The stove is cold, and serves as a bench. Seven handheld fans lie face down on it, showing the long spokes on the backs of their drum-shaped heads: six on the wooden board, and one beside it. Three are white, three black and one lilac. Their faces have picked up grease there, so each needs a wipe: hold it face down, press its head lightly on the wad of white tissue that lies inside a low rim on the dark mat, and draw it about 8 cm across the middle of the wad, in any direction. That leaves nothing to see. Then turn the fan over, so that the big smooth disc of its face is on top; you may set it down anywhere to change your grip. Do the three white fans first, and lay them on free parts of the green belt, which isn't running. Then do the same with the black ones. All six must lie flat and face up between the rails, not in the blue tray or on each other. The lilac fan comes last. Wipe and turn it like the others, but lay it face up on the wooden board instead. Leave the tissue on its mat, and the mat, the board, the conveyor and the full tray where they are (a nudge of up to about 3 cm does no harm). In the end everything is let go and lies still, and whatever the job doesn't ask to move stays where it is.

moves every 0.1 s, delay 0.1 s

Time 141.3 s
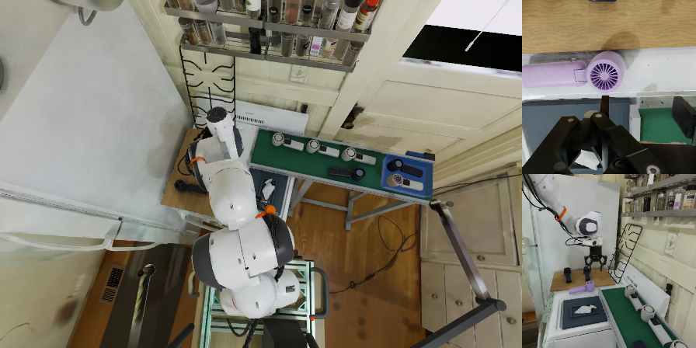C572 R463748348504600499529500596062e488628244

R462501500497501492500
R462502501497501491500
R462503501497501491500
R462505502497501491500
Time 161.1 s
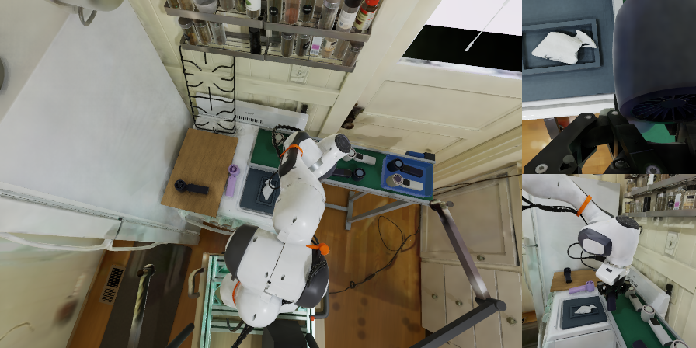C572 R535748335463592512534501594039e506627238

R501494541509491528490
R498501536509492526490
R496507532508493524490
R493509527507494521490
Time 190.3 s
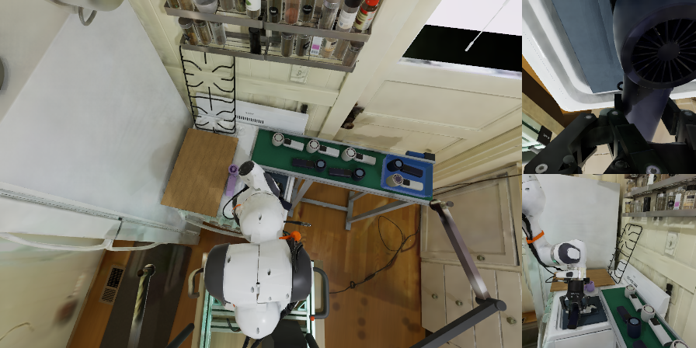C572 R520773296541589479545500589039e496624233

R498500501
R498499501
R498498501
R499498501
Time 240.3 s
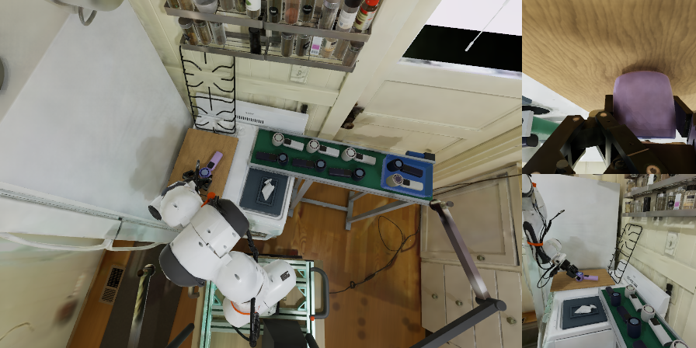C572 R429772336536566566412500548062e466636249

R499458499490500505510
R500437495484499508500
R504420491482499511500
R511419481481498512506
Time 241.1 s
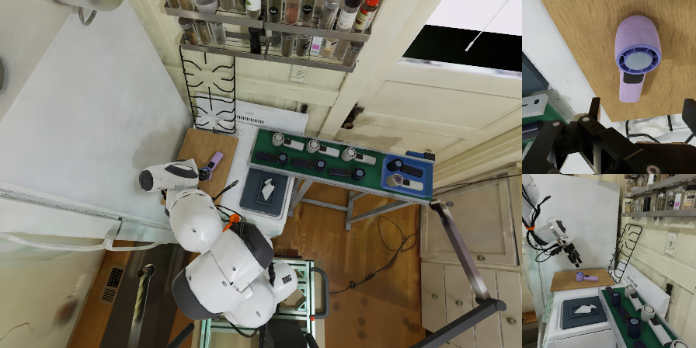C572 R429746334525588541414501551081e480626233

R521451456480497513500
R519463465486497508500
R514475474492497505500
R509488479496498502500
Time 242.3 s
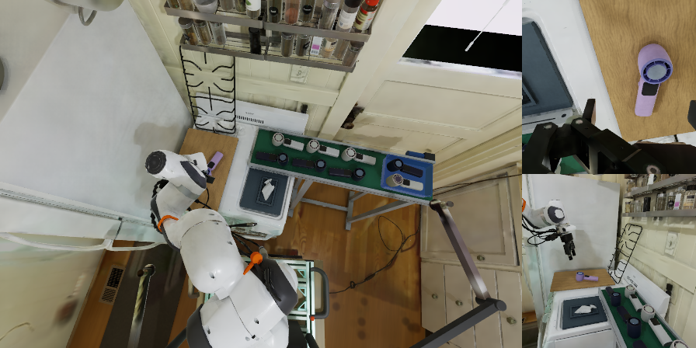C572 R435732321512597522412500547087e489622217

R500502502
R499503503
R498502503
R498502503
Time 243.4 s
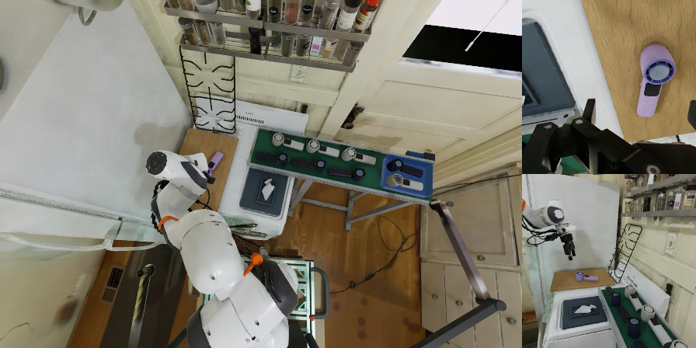C572 R435733321513597521412501548087e489622216

R499499502
R499500501
hold
hold
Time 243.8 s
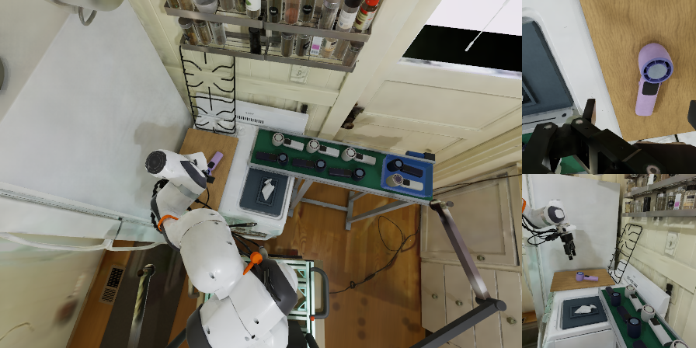C572 R435732322512597522412501548087e489622217

hold
hold
hold
hold
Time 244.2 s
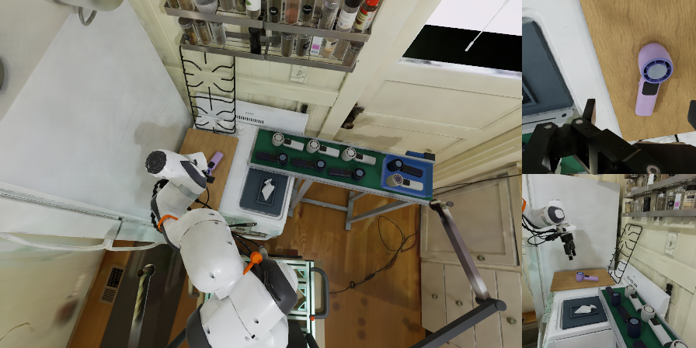C572 R435732322512597521412501548087e489622217

hold
hold
hold
hold
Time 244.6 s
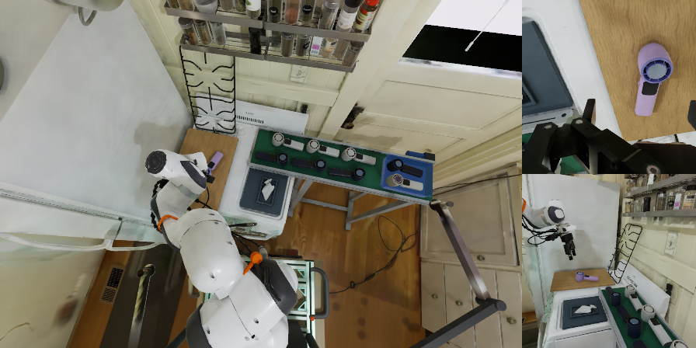C572 R435732322512597522412501548087e489622217

hold
hold
hold
hold
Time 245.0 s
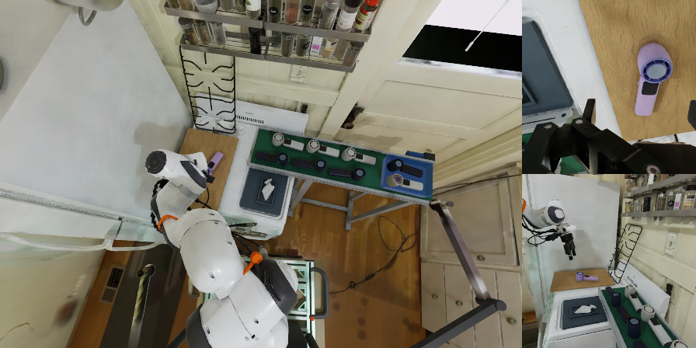C572 R435732322512597522412501548087e489622217

done
